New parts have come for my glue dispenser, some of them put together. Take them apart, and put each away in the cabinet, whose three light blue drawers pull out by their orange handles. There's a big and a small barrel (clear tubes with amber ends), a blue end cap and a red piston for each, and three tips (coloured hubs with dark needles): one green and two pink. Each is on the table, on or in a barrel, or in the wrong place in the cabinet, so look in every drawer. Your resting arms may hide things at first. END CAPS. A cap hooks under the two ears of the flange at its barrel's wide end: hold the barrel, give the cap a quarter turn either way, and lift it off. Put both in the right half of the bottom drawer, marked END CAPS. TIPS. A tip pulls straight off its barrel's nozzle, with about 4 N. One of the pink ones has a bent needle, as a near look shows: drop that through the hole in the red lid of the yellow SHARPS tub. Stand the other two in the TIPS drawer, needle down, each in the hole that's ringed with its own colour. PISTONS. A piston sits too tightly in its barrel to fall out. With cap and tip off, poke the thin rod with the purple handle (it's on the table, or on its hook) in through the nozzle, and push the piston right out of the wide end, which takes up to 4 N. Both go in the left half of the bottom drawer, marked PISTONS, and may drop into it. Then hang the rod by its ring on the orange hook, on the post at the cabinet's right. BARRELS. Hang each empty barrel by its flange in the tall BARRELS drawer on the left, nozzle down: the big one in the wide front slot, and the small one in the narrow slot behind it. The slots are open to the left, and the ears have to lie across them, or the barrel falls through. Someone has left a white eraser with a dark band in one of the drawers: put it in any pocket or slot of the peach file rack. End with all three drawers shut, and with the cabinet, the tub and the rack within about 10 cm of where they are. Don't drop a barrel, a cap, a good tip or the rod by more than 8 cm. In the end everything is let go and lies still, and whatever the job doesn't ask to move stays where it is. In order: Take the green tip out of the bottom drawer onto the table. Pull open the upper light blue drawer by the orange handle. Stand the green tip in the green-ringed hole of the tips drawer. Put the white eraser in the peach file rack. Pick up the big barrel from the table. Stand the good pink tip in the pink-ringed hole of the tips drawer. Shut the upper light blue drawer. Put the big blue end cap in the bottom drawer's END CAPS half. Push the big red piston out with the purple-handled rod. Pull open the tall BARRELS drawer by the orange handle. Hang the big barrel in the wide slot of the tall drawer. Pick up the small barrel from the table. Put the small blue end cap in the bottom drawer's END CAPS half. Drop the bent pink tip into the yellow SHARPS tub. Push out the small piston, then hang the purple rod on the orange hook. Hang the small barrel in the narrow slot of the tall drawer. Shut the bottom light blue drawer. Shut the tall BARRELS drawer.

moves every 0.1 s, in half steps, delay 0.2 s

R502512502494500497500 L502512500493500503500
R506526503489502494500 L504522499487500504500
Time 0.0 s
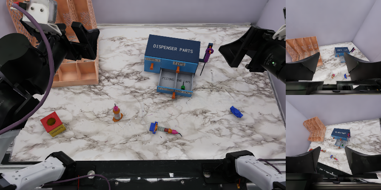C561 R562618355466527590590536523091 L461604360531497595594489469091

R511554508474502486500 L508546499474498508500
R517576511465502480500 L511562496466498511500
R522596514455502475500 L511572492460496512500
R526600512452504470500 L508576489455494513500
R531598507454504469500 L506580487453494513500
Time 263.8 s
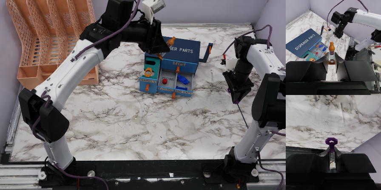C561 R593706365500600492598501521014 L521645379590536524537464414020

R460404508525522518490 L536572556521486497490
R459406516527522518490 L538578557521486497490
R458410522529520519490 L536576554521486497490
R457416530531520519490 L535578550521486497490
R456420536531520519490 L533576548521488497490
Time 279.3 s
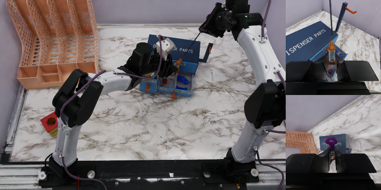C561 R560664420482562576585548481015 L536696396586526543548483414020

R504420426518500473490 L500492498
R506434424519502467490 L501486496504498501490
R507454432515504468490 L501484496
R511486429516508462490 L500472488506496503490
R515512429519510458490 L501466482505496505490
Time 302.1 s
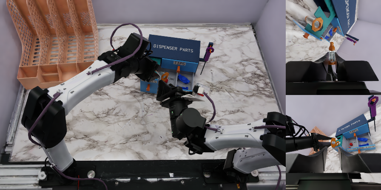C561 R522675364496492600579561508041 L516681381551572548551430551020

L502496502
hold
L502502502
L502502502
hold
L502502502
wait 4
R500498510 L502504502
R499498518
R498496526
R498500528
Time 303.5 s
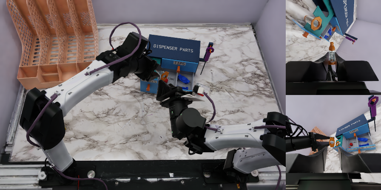C561 R522675364496492600579561509041 L515679380551571549550429550020

R498502526
R496504524
R497504522
R499504522
R499504520 L500504500
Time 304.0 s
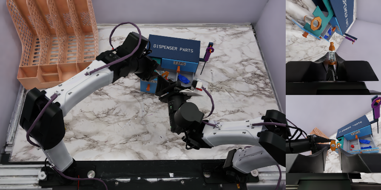C561 R521674368496491600579561509041 L515679381551570549550429550020

R499504516 L500504500
R500504510 L500504500
R501504506 L500504500
R503502505 L500504500
R503502505 L500504500
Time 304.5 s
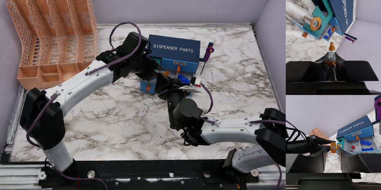C561 R521674371495492600579561509041 L516679381552570549550429549020

R503502505 L500504500
R503502505 L500504500
hold
hold
hold
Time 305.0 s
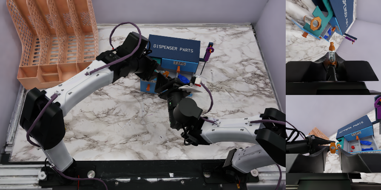C561 R521674371495492600579561509041 L516679381552570549550429550020

hold
hold
R500500500500500500460
R502498500500500500460
R500500500500500500472
R498496498500498502480
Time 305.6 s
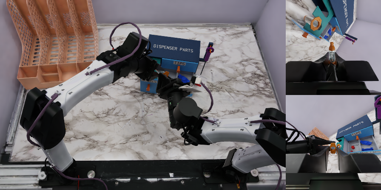C561 R521674371495493600579561508025 L516679381551570549550429550020

R498496498500498502480
R498496498500498502480
R498496498
R498496498
R498496498
R498496498
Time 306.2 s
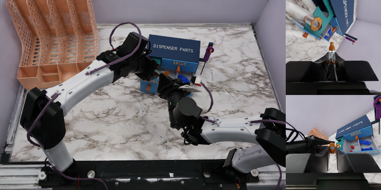C561 R521675371496493600579561508021 L515679381551571549550429550020

R498496498
R498496500
R500496500
R500496500
R498496500
R498496500
R498496500
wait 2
L500500500500500500514
L500500500500500500512
L500500500500500500511
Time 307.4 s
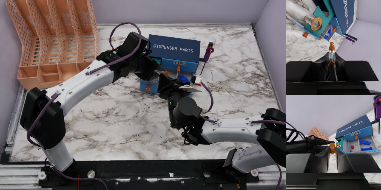C561 R521675371495493600579561508021 L515679381551571549550429550020

R504498501
R506500501
R508500501
R508502501 L497494495
R508502501 L493490493
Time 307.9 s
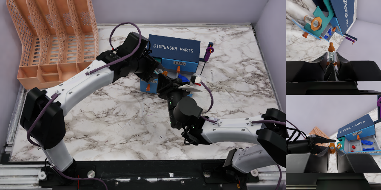C561 R520674371493493599578561510021 L515679381551571549550429550032

R508502501 L483476481
R506502501 L472462471
R504502501 L467454464
L465450462
R501498508495502495490 L461462466
R498492516491502491490 L456480471
R491488529480502483490 L435496465
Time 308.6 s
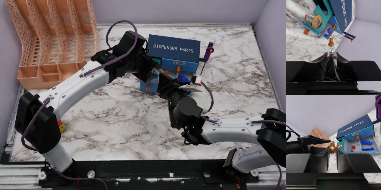C561 R521674371494493600578562509021 L513674378552570549549428549032

R490492539471502475490 L414506456495500505500
R490508535470500473490 L416516452495502507500
R487528530466496468490 L415514448495504505500
R486546526463494466490 L417516447495504505500
R483544530461494466490 L410524443491504505500
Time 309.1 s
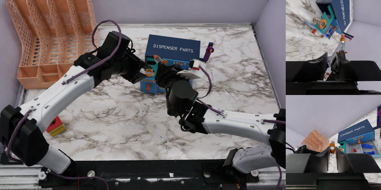C561 R520665377498499600581559502021 L502670375551568552548427549032

R480546539455494463490 L413522446491504505500
R477556545450494458490 L425522448491506505500
R478566547444494455490 L452524456491508505500
R481574546443494453490 L475528464489508504500
R486582540441494452490 L491530470489508504500
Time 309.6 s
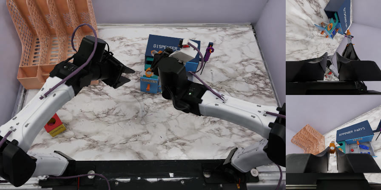C561 R515662386498517599588547493021 L487669369551567554547426548032

R490586537441494452490 L494530475489506504500
R493588531444496457490 L492530476489504504500
R498586524448496459490 L491530478489502504500
R504580513455498467490 L491526480491502505500
R507570505462498472490 L494512487
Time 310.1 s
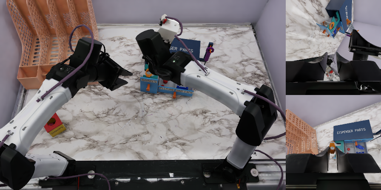C561 R510667397503542591596525486021 L486670367552568551549427548032

R510562502467500477490 L497500493
R510554504473500480490 L498496500
R509550506476500482490
R510548504478500482490
R507546505478500484490
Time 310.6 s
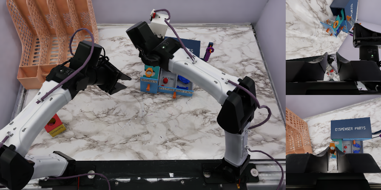C561 R508673401508555583598511484021 L485672365551571549551429550032

R507544507480502485490
R508542503482502485490
R512540498484502487490
R513538494487502490490
R513530496489502492490
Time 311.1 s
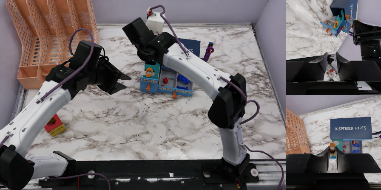C561 R507675403510559580599505484021 L485672365551571549550429550032

R510528498491502493490
R510528498491502493490
R508526499493502495490
R504520501494500497490
R502510500
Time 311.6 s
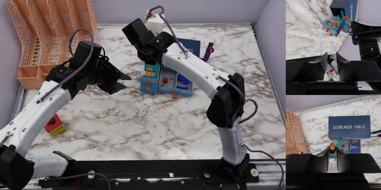C561 R508678402512562578599501483021 L485672365551571549550429550032

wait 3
R502502500
R502506500
R504514503496500501490
R505518505494502501490
R503516507
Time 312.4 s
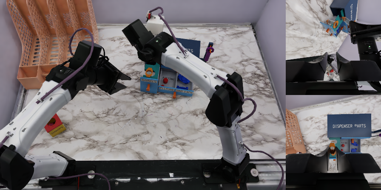C561 R509680402513563576599500483021 L485672365551571549550429550032

R503518507494500501490
R499518508494500501490
R499516508493500503490
R499514508493500503490
R499510508493500503490
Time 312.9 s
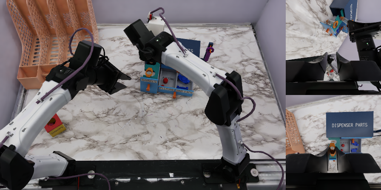C561 R510683403513566574598500483021 L485672365551571549550429549032

R497502506
R495498503
R498496502
R498496502
R498496502
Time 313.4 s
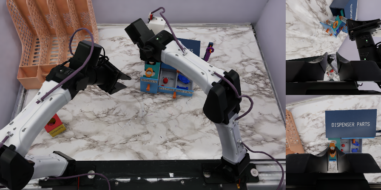C561 R510685404513569572598500483021 L485672365551571549550429550032

R497496504
hold
hold
hold
hold
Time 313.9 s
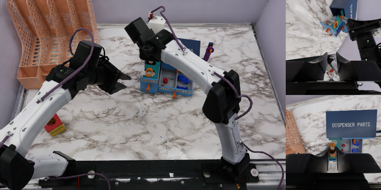C561 R510684405512569572598501483021 L485672365551571549550429550032

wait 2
R500502500
R502506502498500500490
R501514506494500501490
R503522509490500500490
R502530510488500502490
R503536509486498502490
R501544508488498502490
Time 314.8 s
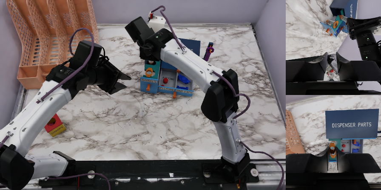C561 R510686406512570570598501482021 L485672365551571549550429550032

R500550510488498502490
R499550506491498503490
R495550503
R494542499
R494536499
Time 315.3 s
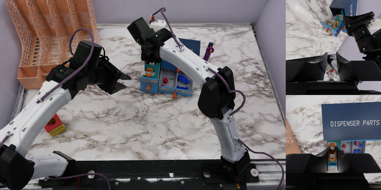C561 R511694408512576564598500482021 L485672365551571549550429550032

R494520499
R494512497
R496508497500498500514
R499508496500498500507
R497508495500498500506
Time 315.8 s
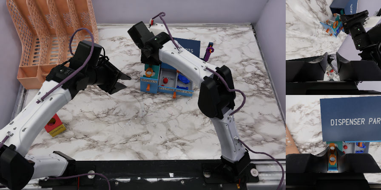C561 R511698408511576564598501482021 L485672365551571549550429550032

R499508496
R499504496
R499500496
R496494497
R499488496
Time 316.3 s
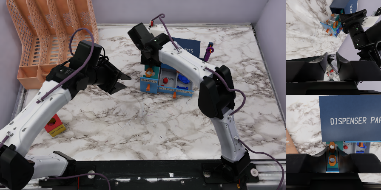C561 R511700408511576563598500482028 L485672365551571549550429550032

R499482494
R500462490
R500442486
R501430484
R498424486
R498444486
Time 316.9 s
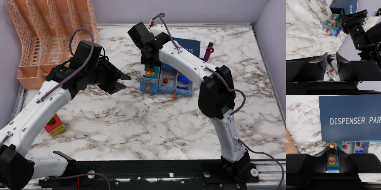C561 R511698408511577563598500482028 L485672365551571549550429550032

R501464484
R500478486
R498480488
R495478491
R495478491
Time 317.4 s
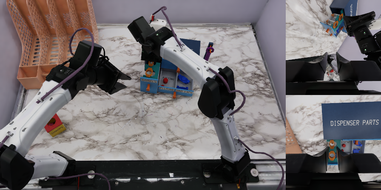C561 R511693407511577563598500482028 L485672365551571549550429550032

R495478493
R498482498
R502486500
R504490503
R504494503
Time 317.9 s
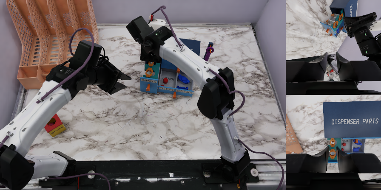C561 R510691406511577563599500483028 L485672365551571549550429550032

R504496503
R504494503
R504496503
R504496503
R504496503
R504496503
R502498502
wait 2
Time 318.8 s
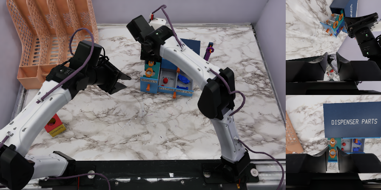C561 R510690406511577563598501483028 L485672365551571549550429550032

hold
hold
R514498490502500498472 L504504503504502503468
R528496478506500499472 L507510505507506507468
R549496457510500498483 L513518510514510514480
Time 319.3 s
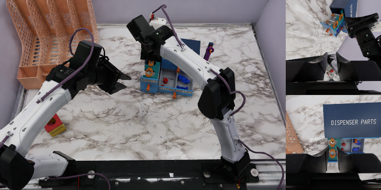C561 R511689406511576564598501482023 L485672365551571549550429550026

R560494451516498499500 L514526512521512522500
R557492456520498499500 L516528513523514524500
R552506464522496499500 L516526515524516526500
R548526467521496497500 L515524521526516526500
R550546463519496495500 L515524521528516527500
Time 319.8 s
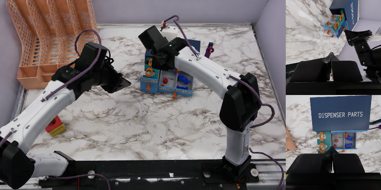C561 R522689395513573567598500482000 L487676366548571551559431542000

R548552463517496495500 L515526519530516527500
R546552465519496497500 L515526519530516527500
R544548466520496499500 L515524521530516527500
R525534482516496499500 L511514518523512522500
R525538484516496499500 L511516520525512522500
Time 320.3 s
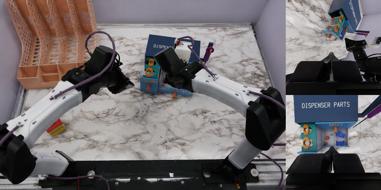C561 R534696385514566574598499482000 L490681368543571556572436527000

R525544482517496497500 L513516520527512522500
R538560467515498494500 L515520519527514524500
R533570471519498493500 L519526521530516529500
R519574483525498496500 L520530525535518534500
R505558495521498497500 L515520523530514527500
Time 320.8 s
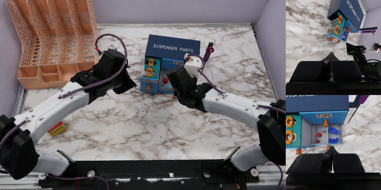C561 R543705378515559580598500482000 L493685370539569561581443513000

R497554508519498497500 L515520523532516527500
R490550523518498499500 L516518527534516530500
R495554530511498496500 L522524530539520534500
R501554533505498495500 L526532528541522537500
R503530547 L524530530543522537500
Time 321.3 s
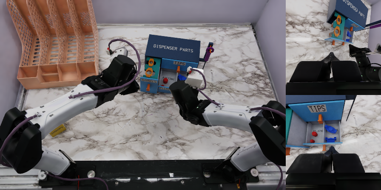C561 R545714377515548586598502481000 L496691373534566567590457496000

R505520556 L523524532543520537500
R506518564 L523514534543520533500
R499514571498492498500 L523512532542518531500
R496510578498492500500 L520510529538516528500
R496510578498490500500 L518506527534514526500
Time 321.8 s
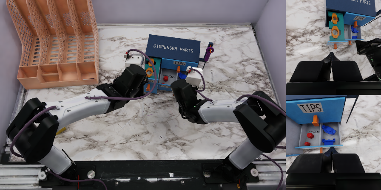C561 R548718384518546587598501479000 L500700376531559574595480476000

R496510578498490500500 L518500529529510519500
R496510578498490500500 L515496533524508514500
R494510574500490500500 L514494543517504509500
R495510570500490500500 L514492551514502504500
R492512564500490502500 L518484568510500500500
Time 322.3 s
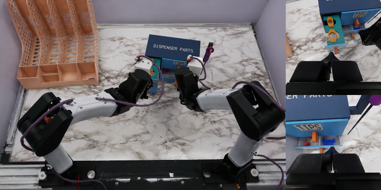C561 R550718396519547586598500479000 L503705380530553579594498466000

R493512560500490502500 L523470585511500496500
R490512551500490502500 L530458596511502492500
R489512543500490502500 L533458598511502492500
R487510532502492502500 L533456600511504492500
R489510533501494504500 L533458598511504494500
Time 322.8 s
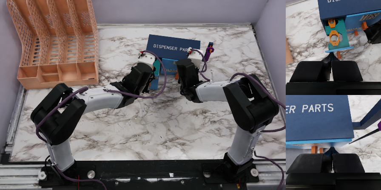C561 R551718404519547586598499480000 L504709391527554580594502466000

R489508531503494505500 L530460590509504493500
R489506531503494505500 L528462581509504493500
R487500518505494505500 L526464567507504495500
R485494506505494505500 L523466558507504495500
R481478479505496505500 L521466546507504495500
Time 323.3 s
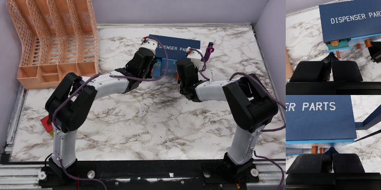C561 R551719404518548586598497481000 L507708407528552581594501467000

R477464452505496505500 L518466537507504495500
R480462448505496505500 L516468527507504495500
R486456433502498502540 L514466525507504495500
R495464426496500499540 L514466525509502493500
R504482420488500496540 L512466524509502493500
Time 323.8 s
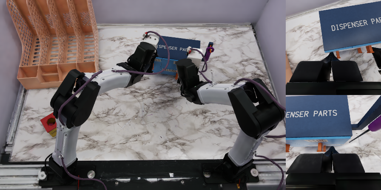C561 R548711402515544589598502483003 L508708411528553580594502466000

R511476417487500494523 L512466524509500491500
R519472418487502494519 L514466525509500491500
R523474417485502492510 L512466524511500492500
R522482423483500489500 L511460510511500492500
R521494428481500489500 L507456495511500492500
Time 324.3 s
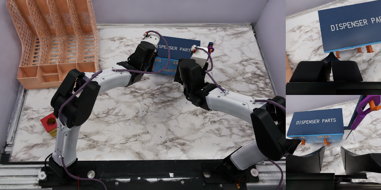C561 R548697392513541590598506483060 L508708412528554579594502465000

R519516446482500487500 L503442470511500492500
R512528461483500489500 L497430443511500492500
R506530475487500492500 L495428441509500491500
R501528482489500492500 L490412432509500493540
R501526484491498494500 L487406431507498493540
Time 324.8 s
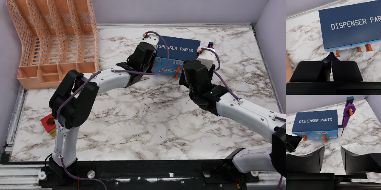C561 R551691384515543589598504482060 L508706409529553580593502465000

R499524484491498494500 L477426428502496498540
R500522488493498495500 L467436426498496500522
R500520490493500495500 L466446432496494501518
R501516494494500497500 L463462438491494503510
R503514494 L464470444491494505500
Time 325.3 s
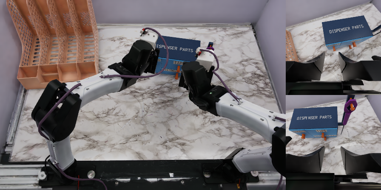C561 R551692383515545588598502483060 L507689401533546583593500463054

R502512498 L470478447491496505500
R502510498 L475488454493496503500
R502508500 L478488458493496503500
L480488460494496501500
L480490460494496501500
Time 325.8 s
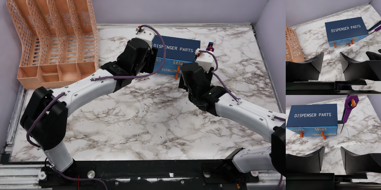C561 R551694382515547587598500482060 L504682396532547582593501464059

L480486460496496501500
L482482463
L482480463
L483486465
L485492469
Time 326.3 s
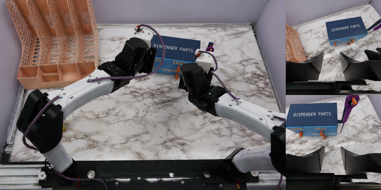C561 R551694382516547587598500482060 L502680394531548582593501464059

L488494472
L488494472
L490494474
L490494474
L490494476
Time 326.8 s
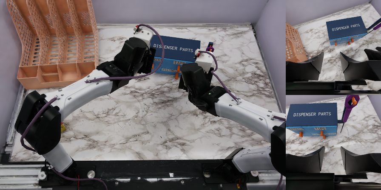C561 R551694382516547587598500482060 L501680393531548582593502464059

L490502484
L493510493
L496514497
L500512500
L502508502
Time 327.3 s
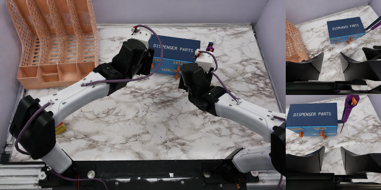C561 R551694382516547587598500482060 L500677390530548582594500465059

L504506503
L504506503
L504504503
L504504503
L504504503
L504504503
L504504503
L504504503
L502504502
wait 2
